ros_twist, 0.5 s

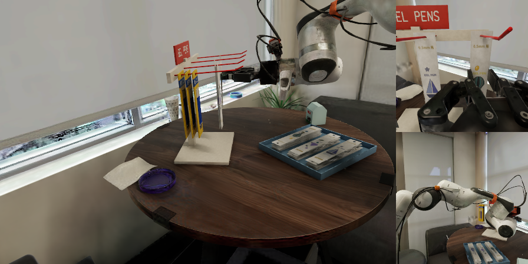R 864 -50 205, 84 55 0, 55 -84 -2, 32. Camera 302 626 386, 67 -63 -39, -71 -70 -9

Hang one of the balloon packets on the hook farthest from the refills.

twist: {linear: {x: 0.000, y: -0.001, z: 0.000}, angular: {x: 0.00, y: 0.00, z: 0.00}}
gripper: {position: 0.000}
